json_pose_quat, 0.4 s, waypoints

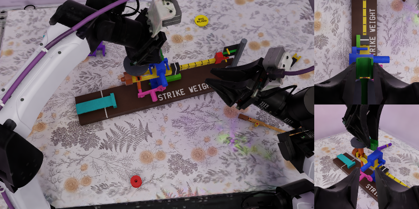R 265 -124 265, 56 81 17, 83 -56 0, 26. L 362 -6 227, 15 -75 -65, -98 -20 -1, 24. Camera -47 19 813, 42 -2 -91, -7 -100 -1
{"right": {"position": [0.265, -0.124, 0.265], "rotation": [0.358, -0.571, -0.300, -0.675], "gripper": 0.026}, "left": {"position": [0.362, -0.006, 0.227], "rotation": [0.264, 0.700, -0.577, 0.328], "gripper": 0.024}}

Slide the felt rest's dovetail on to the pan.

{"right": {"position": [0.266, -0.124, 0.264]}, "left": {"position": [0.361, 0.002, 0.228], "rotation": [0.254, 0.705, -0.578, 0.323], "gripper": 0.000}}
